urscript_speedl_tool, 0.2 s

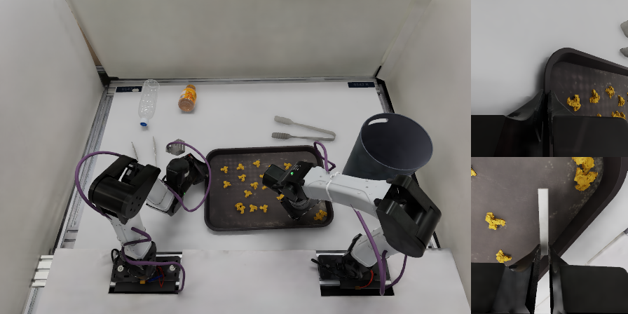R 161 891 336, 27 94 18, 55 1 -84, 8. L -123 924 523, 29 41 86, 79 -62 3, 7. Camera 945, -2 86 52, 100 2 0

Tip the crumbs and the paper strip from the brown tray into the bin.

speedl(in_tool([-0.107, -0.068, -0.036, 0.29, -0.03, -0.34]), a=5) # right
rq_move(255) # right
speedl(in_tool([0.000, 0.000, 0.000, 0.00, 0.00, 0.00]), a=5) # left
rq_move(255) # left
